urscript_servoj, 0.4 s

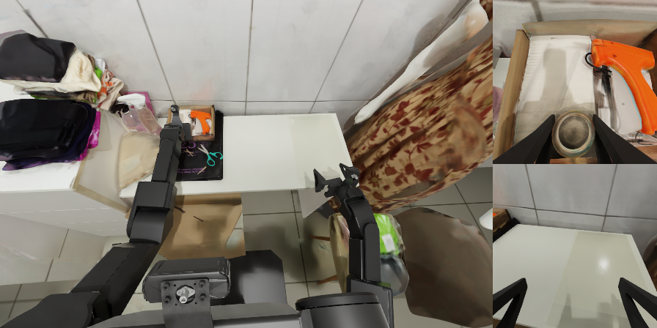R joints 12 29 -21 -105 -37 21 27, 401 -385 168, 95 18 -25, 19 -98 0, 99. L joints 40 0 -7 54 4 5 -49, 667 174 77, 70 0 -71, -1 -100 0, 39. Camera 108 -59 816, 45 -5 -89, -5 -100 2
servoj([0.2094, 0.5145, -0.3730, -1.8250, -0.6420, 0.3697, 0.4657]) # right
rq_move(3) # right
servoj([0.6930, 0.0017, -0.1177, 0.9456, 0.0611, 0.0903, -0.8534]) # left
rq_move(156) # left

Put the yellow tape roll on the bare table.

servoj([0.7158, 0.0099, -0.1279, 1.0172, 0.0587, 0.0675, -0.9471]) # left
rq_move(173) # left
